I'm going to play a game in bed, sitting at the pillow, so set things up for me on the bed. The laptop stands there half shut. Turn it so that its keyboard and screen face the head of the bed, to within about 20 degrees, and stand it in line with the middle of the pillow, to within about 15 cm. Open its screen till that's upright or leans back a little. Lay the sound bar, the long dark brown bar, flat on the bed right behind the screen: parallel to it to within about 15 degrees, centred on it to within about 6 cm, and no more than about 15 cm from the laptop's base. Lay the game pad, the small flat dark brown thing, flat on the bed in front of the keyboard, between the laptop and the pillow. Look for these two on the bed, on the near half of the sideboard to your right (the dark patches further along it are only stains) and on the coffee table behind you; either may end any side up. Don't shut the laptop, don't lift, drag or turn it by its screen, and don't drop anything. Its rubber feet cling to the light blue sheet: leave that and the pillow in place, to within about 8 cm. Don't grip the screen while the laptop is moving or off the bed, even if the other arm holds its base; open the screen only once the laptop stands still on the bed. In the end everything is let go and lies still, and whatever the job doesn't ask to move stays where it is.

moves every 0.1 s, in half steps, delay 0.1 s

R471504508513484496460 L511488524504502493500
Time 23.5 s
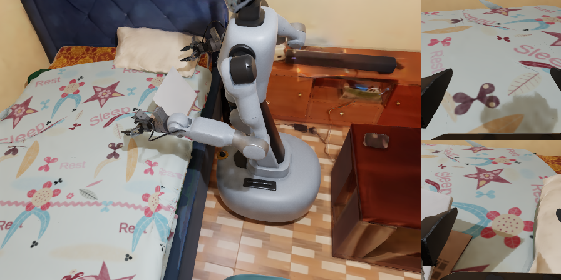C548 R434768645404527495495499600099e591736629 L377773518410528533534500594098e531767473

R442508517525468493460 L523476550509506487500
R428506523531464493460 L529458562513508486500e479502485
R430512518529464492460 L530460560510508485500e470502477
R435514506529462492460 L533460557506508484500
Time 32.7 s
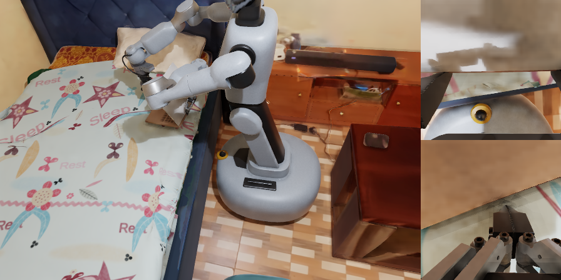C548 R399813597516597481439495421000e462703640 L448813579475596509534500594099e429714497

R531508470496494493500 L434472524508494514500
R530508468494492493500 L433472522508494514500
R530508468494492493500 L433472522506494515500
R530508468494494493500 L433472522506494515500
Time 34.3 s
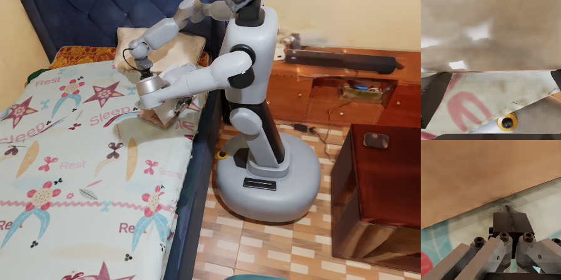C548 R395813608509597478416496446000e466702646 L436813575480597516564500577099e427705486

R517500466490512495500 L418464532510514514500
R517500466488512495500 L418462532510514514500
R515498460488512495500 L418462532510516514500
R514496454489512497500 L419464530510516512500
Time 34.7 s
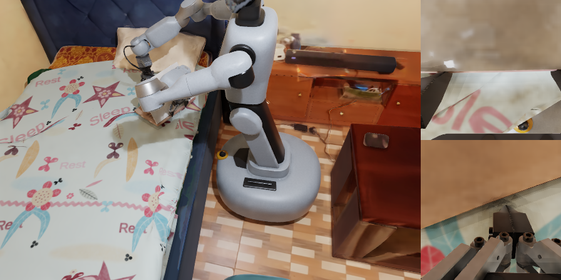C548 R395813613507597477410496457000e468702649 L431813575482596519573500569099e426703482

R513494452487510498500 L421462529510516512500
R514492450486510496500 L424460533510516512500
R512492449487512498500 L425462535510516512500
R511492447487510498500 L427462536512516511500
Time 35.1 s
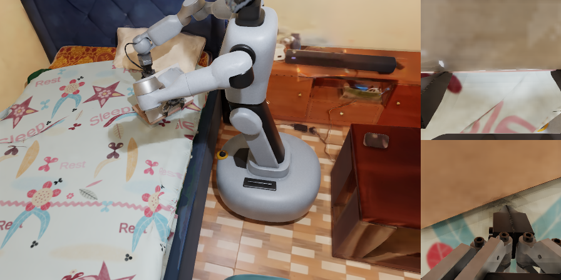C548 R394813617502597476404495472000e471702652 L424813574485596522583500556099e426697480

R512490442487510498500 L430462539512516511500
R510490441487510498500 L433462541512516511500e491444519
R510488441485510498500 L435460542511518509500e489436528
R508488441487510498500 L434458546512520511500
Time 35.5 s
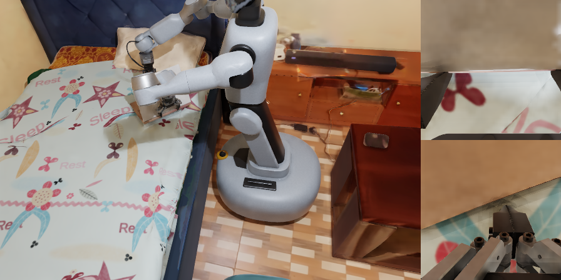C548 R394813619499597476401495484000e473702654 L418813573488596524589499546099e425692480

R508486441487510498500 L440460551511518509500
R506486436485510500500 L444464550512518507500
R507486438485510500500 L445462554512520507500e497452534
R506484434485510498500 L449462554512520507500e497448540
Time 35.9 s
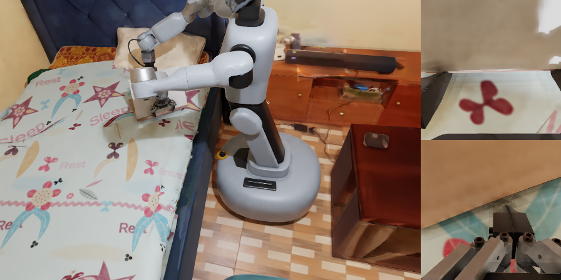C548 R394813622496597476400495499000e477702657 L411813572493597524595499531099e424686484

R502482437485510500500 L449462561515520508500
R500480435485510500500 L453462562516520506500
R501480433485510500500 L458464564516520504500
R499478434486510502500 L459464566516520504500e499478534
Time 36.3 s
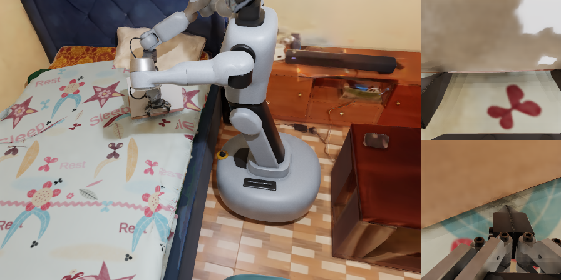C548 R393813624492597477401495512000e479702659 L404813572495597525598500520099e424681488

R499478434486510502500 L464464569516522504500e500480535
R499478432485510500500 L464464569516524504500
R496476430485510500500 L468466570515522502500
R494474429486508502500 L471466573515522502500
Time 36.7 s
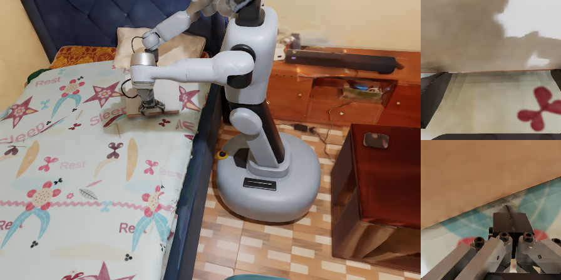C548 R394813626489597478404495526000e482703662 L397813573499597525600499506099e424680493

R494474429486506502500 L478466573515522502500
R495474426486506502500 L484468573517520501500e501512516
R495474424484504503500 L488470574516520499500e499518511
R493474425485504505500 L495470576518518497500
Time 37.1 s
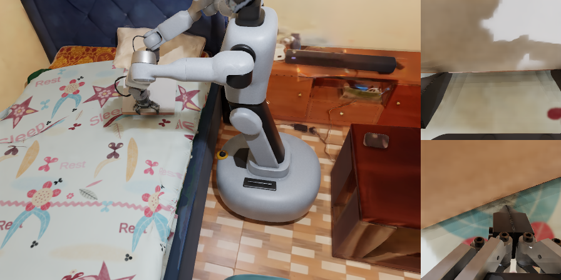C548 R394813626487597479407495537000e484703663 L391813574502597525600500494099e424681496

R489472428487504504500 L494468579516518499500
R491472426486502502500 L498468578516518497500
R491476421484500503500 L505476574516516497500e501524512
R491480419485498505500 L510482570516514497500e501530504
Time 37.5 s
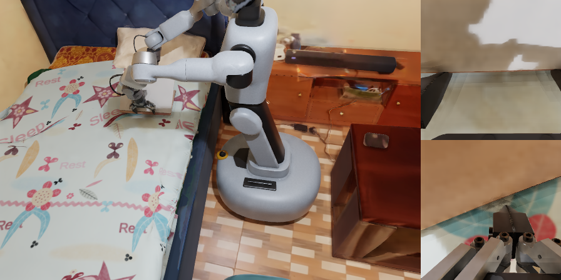C548 R393813627484597481411494545000e485704664 L386813575503597525599501485099e424684498

R491488421487494504500 L523486572517508495500
R491490421486490502500 L525488570515506495500
R491494421484490503500 L525490570515506495500
R491498421484490503500 L525490570516506497500e503530503
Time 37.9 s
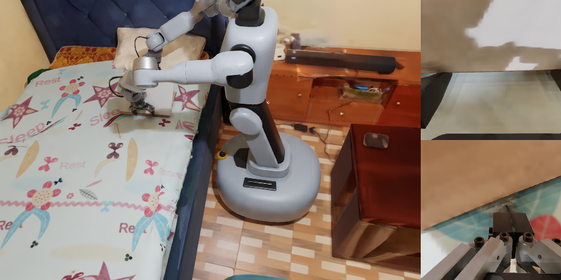C548 R394816628484597482412494547000e486705663 L386817575505597525599499484099e424689497

R491500419486490502500 L524492568514506498500e502534499
R488498416486490502500 L527494565513504496500
R490494432488492503500 L521494550512504497500
R496492449490492503500 L516494535510502497500
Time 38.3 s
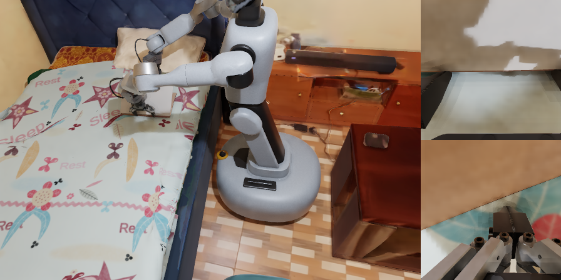C548 R394819628484597482412495548000e485707663 L386819576505597525599500484099e425694496

R499490461492494502500 L511494524508502498500
R500490471494494502500 L509496516506502498500e502516487
R501492477496496501500 L505498511e502518485
R502492485 L506496505504500499500
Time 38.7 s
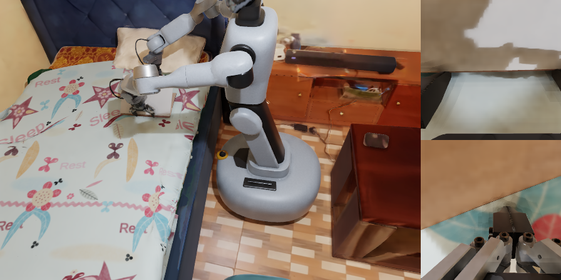C548 R394818628483597481412494547000e486706663 L386819576505596527599500483099e425695495

R503492489 L504496499
R503494495 L503496495
R504494499 L499496490
R504496505e497486503 L494496487498500501500
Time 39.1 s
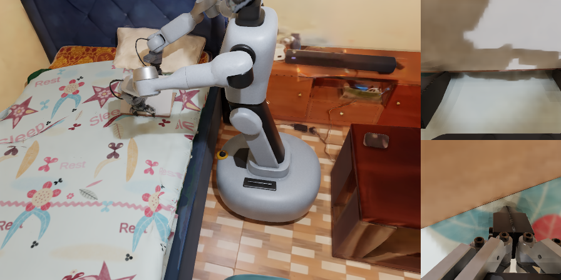C548 R394817628483597480411494546000e486706664 L386819575506596528599499483099e425696493

R503496512e497484505 L494496485
R502496514502500499500 L495496489e501508483
R501498510 L496498493e502510485
R499498504
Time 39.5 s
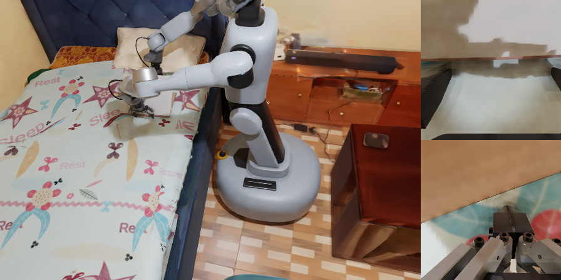C548 R395817629484597479411495545000e486704664 L385818573505596527598500483099e425695491

hold
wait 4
R511472509 L497478482
R520442517 L492456467
R542418515493510506500 L488446451501496502500
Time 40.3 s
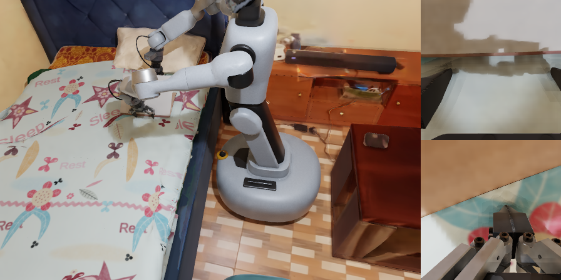C548 R397812632484597480411495546000e492701668 L385814570505596527599499483099e425693486

R563412500484518511500 L496450449
R592412494477522513500 L506458434504492499500
R603408482473526516500 L508462421506486500500
R616416489475532514540 L511468409506484500500
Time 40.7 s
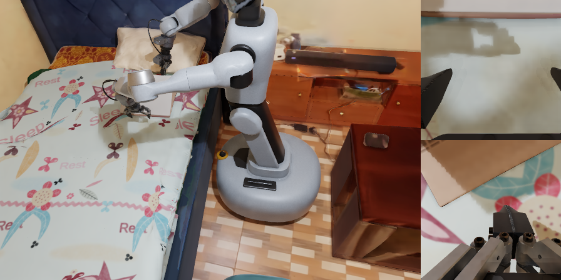C548 R413793635470591471423495563000e517693678 L383805555502596529600501491099e427685471

R619420492477536513540 L517468416506488500500
R622432504478540509540 L515468414506486500500
R626442511479542506540 L513470415506486500500
R629456521482548503540 L513470415506486498500
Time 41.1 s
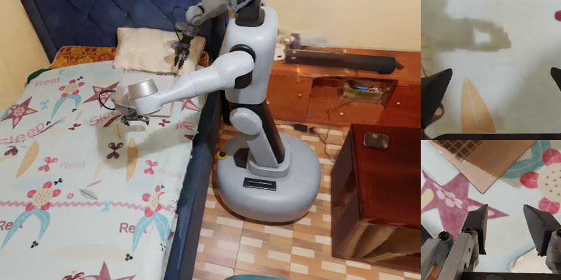C548 R437779638454583469446502584051e552680679 L385799536498594534600501502099e434681450

R633466526483550499540 L513468415506486500500
R631476528484550496533 L510468414506486500500
R627482534486552496519e598390423 L510470414506486500500
R627490534486552494508e574390420 L508468414506484500500
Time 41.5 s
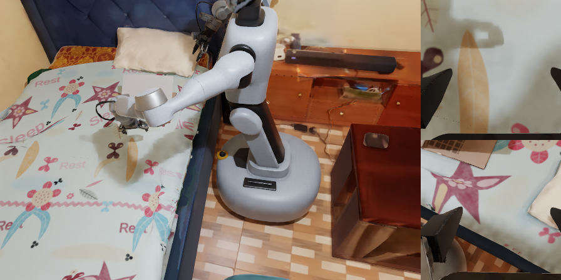C548 R462772647444580479483513598096e579662666 L387792518495593537599501513099e446678434

R628498538487552491500 L508468414506484500500
R624504539489552491500 L508468414505486503500
R623506537488552489500 L508468414505486503500
R621506537489554491500 L509468416506486500500
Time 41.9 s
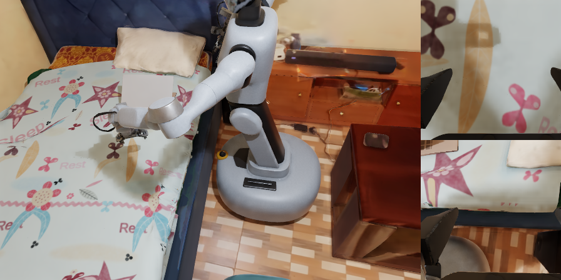C548 R488772656444583494522521595097e592645649 L388786499489591539597501524099e460677421

R622506539491556490500e517434428 L506468415506484500500
R623508535491556490500e504438436 L502482449504490501500
R622510533493554490500 L500494487
R622510533495554489500
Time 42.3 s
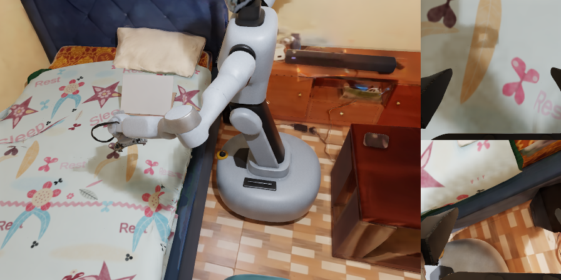C548 R513773665450586511559524577097e596634634 L389782488487590541595500531099e470677414

R622508531495554489500
R623508529495556491500
R624508530497556490500e495472462
R625508530499556490500e491474469
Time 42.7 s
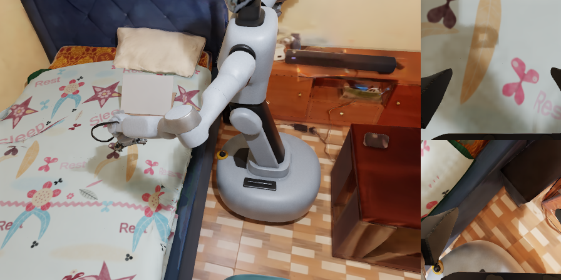C548 R537775672464589526586522545097e598629623 L389782488487590541595500531099e470677414

R629506527499554488500
R628506525499554490500
R627508527501554489500
R626508525501556489500
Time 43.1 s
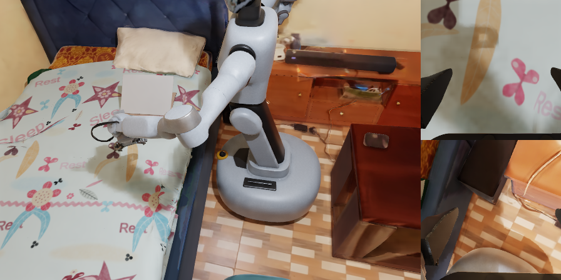C548 R564776678484592536599514507097e598626617 L389782488486590541595500531099e470677414

R625508522502556491500e506504492
R627510521502554491500e508506498
R628512519502554491500
R625514520502554491500
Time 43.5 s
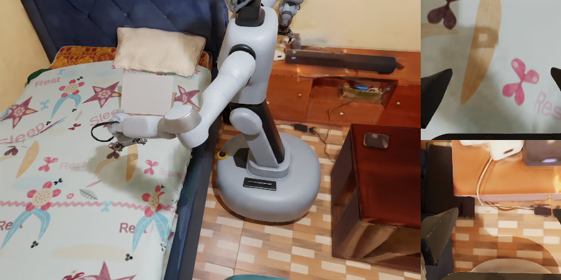C548 R590779682505592539594509467097e601628615 L389782488486590541595500531099e470677414

R627516519502554491500
R625520520504554491500 Le495488504
R624524518504556491500 Le495488504
R622530516502554493500e547578484
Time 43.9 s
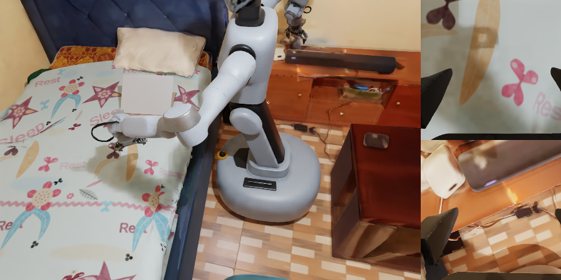C548 R616783685527590533573504432097e607637614 L389782488487590542595500531099e470676414

R622532518502554491500e552592478
R619536521504556493500
R614536525506556492500
R613540523504556491500e530606510
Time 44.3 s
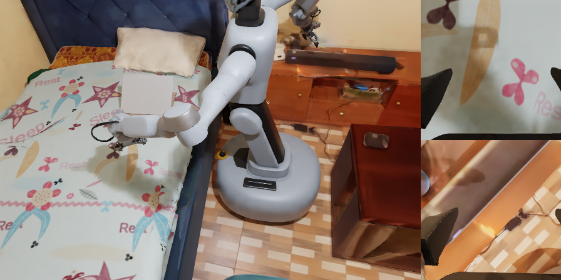C548 R641790688543588520540502408097e615655614 L389782488487590541595500531099e470676414

R611544522504556493500e528626504
R602550526507556494500
R603550526506556492500
R602550526506556492500e487628548
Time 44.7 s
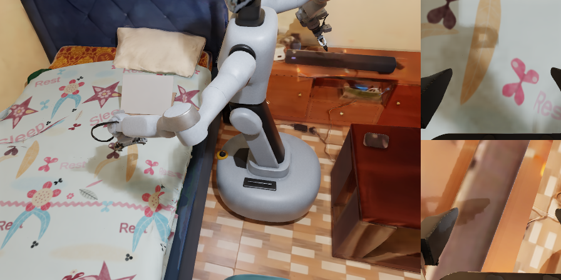C548 R662800691552585503502502400097e617677619 L389782488487590541595500531099e470676414

R604552522506558492500e471634558
R563530515505536494500
R523506506503512497500 Le497490503
R506498498 Le497490503
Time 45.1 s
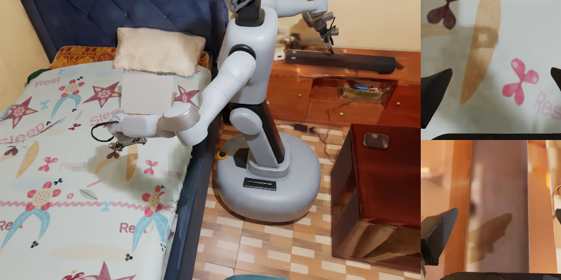C548 R676806694555583491477505403097e614694627 L389782488487590542595500531099e470675414

hold
hold
hold
hold
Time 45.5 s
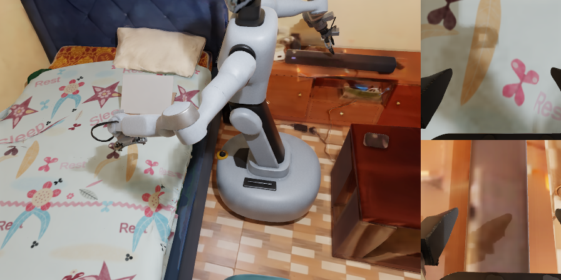C548 R676807694555583491476505403097e614694627 L389782488487590541595500531099e469675415

hold
hold
hold
R512526505
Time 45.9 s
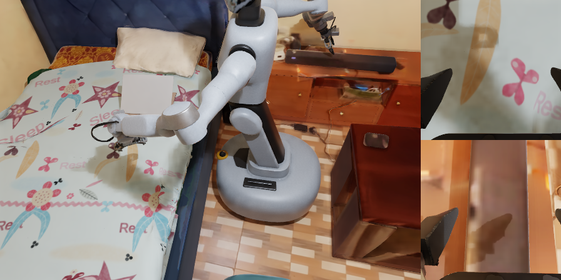C548 R676807694555583491476505403097e613697628 L389782488487590541595500531099e469674415

R524554510498502501500
R523556506e472576519
R525540501e478568504
R519538492502506501500
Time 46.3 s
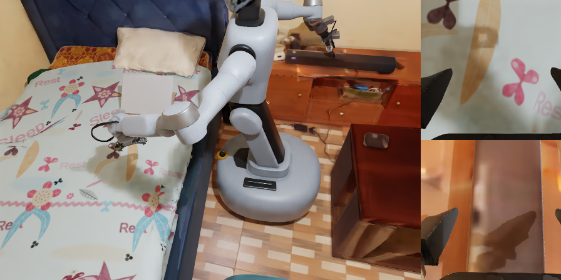C548 R680816696555583491477504403098e609705631 L389782488487590541595500531099e469674415

R522534491
R523532493
R513518496e484536503
R510516499e484536501
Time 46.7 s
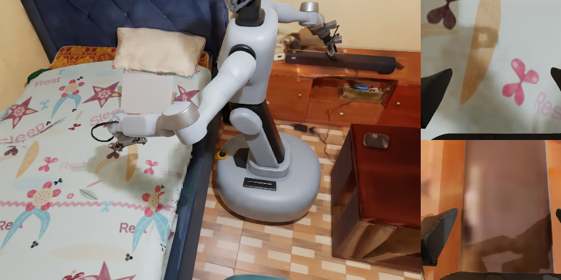C548 R684821694556582490476504403099e606713633 L389782488487590541595500531099e469674415

R507522502
R509524502
R505510503
R505508503
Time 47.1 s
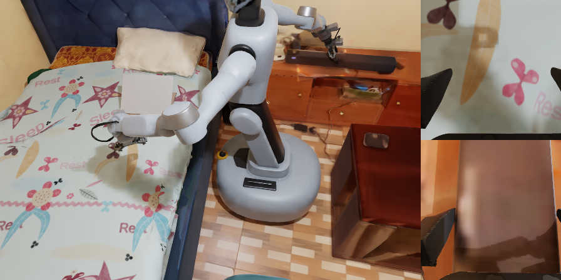C548 R686825694555583490475505403099e603718634 L389782488487590541595500531099e469674415

R505510503
R507512502
R507512502
R507512502
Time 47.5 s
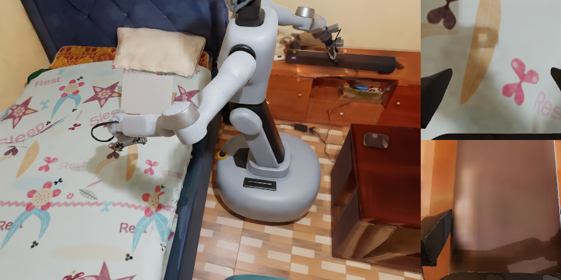C548 R687827693555583490475505403099e601719636 L389782488487590541595500531099e469674415

R505506503500500500460
R501502504500500500460
R500498508500498500460
R498498509502498499460
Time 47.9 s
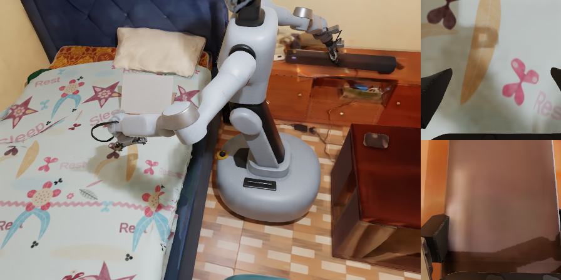C548 R688828693555583489474504403091e599720638 L389782488487590541595500531099e469674415

R498498507502498499460
R498498507
R498498507
R499498504
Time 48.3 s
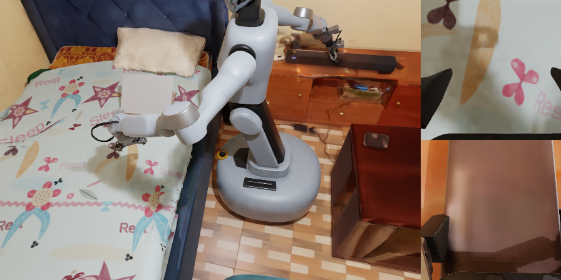C548 R688828693555583490475505403091e599720637 L389782488487590541595500531099e469674415

R499498504
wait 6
R503482497
R505466494
R514454490
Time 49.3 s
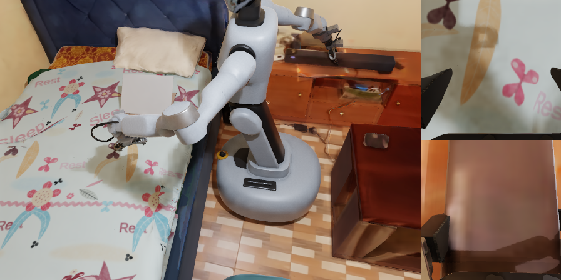C548 R686826694553584491475505403091e602718635 L389782488487590541595500531099e469674415

R519450486
R516452485
R513452488
R512468492e513492480
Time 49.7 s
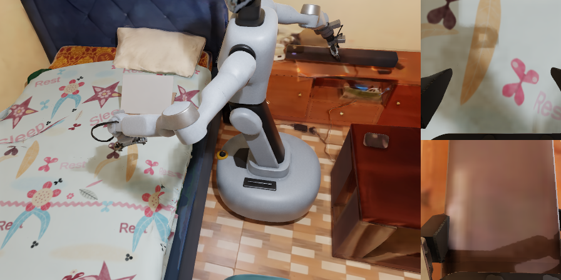C548 R687817693554584491476505403091e607713630 L389782488487590541595500531099e469674415

R513486494e502504491
R507498494
R505498490
R510494491
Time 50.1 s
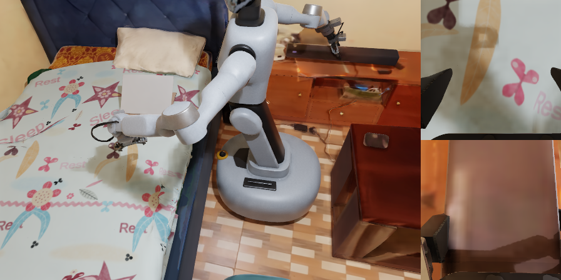C548 R687816693554584491476505403091e608712628 L389782488487590541595500531099e469674415

R512494490
R512494492
R508496493
R503498497
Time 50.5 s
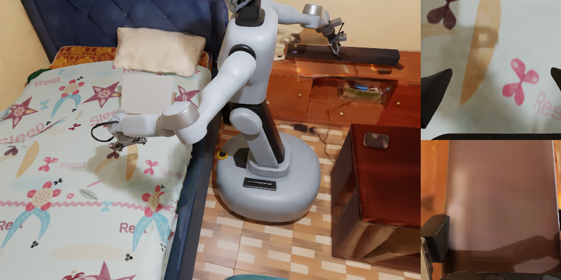C548 R689816692555583490475505403091e609712627 L389782488487590541595500531099e469674415

hold
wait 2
R497496490500492500490
R493492483498486501490
R489488470498478501490
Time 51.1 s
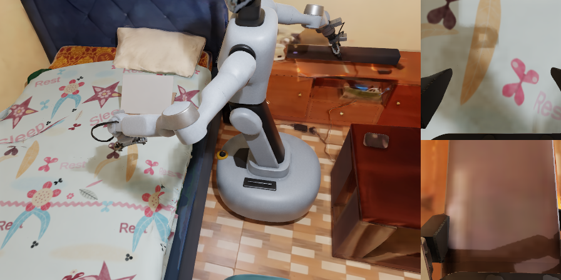C548 R688815690555583492480505402091e611710621 L389782488487590541595500531099e469674415

R484484467498470501490
R472482454498462501490
R463476446498458501490
R438468431499452502490
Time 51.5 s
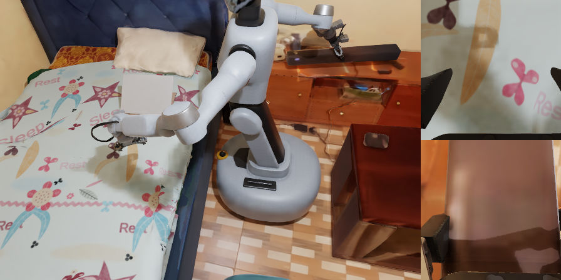C548 R685811680556583505504503400091e618700602 L389782488487590541595500531099e469674415

R419460422501448502490
R401454419501450502490
R393452421501452502490e491372405
R390446430501450504490e485328465
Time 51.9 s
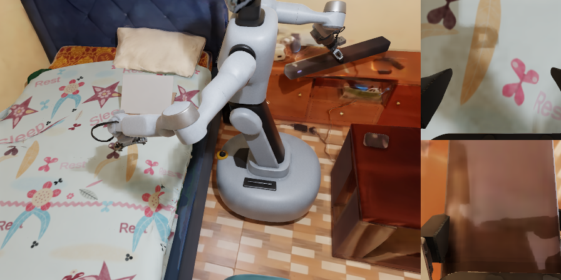C548 R669801664551582525540504408091e619679579 L389782488487590541595500531099e469674415

R395442427499452502490
R402438420496454501490
R401436425496454501490e451350517
R401432439497452503490e445364525
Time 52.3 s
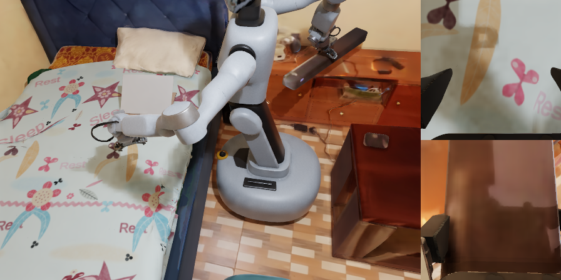C548 R647788651537583542570504429091e612648576 L389782488487590541595500531099e469674415

R404430449497450503490
R412436463499452502490
R418440476501454502490e446418537
R426448488501452502490e453430560
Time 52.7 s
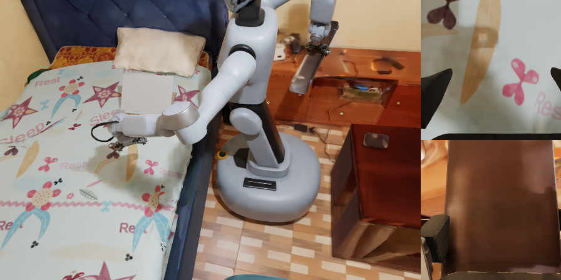C548 R627775645517584552592505461091e601627581 L389782488487590541595500531099e469674415

R429454492498450501490
R432462497498452501490
R432464503499452502490e468464568
R429470508499452502490e471470586
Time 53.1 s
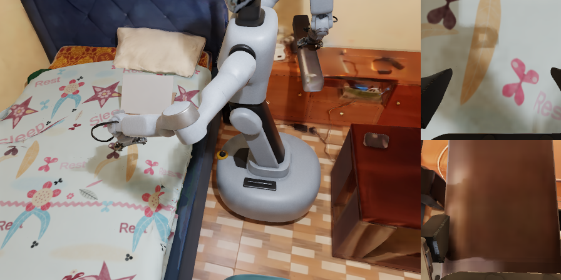C548 R611767644495585553600506500091e593617591 L389782488487590541595500531099e469674415

R431476506498450501490
R431480508501452502490
R428478517501452502490
R425478520501450502490e477486530
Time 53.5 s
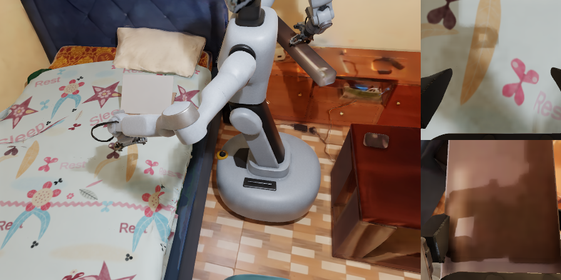C548 R596762645475586545592507538091e588612603 L389782488487590541595500531099e469674415

R421478521503450503490
R414478525503450503490
R412478526503450503490
R404476528504450505490e486490496
